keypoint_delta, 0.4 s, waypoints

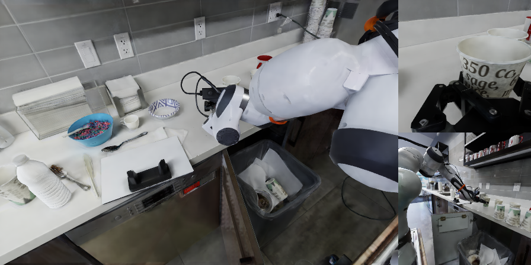R 68 466 749, 1 22 97, 100 0 -1, 74. Camera 538, -4 66 75, 100 6 0

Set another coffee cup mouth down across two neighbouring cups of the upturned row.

R621406517496497501504482504
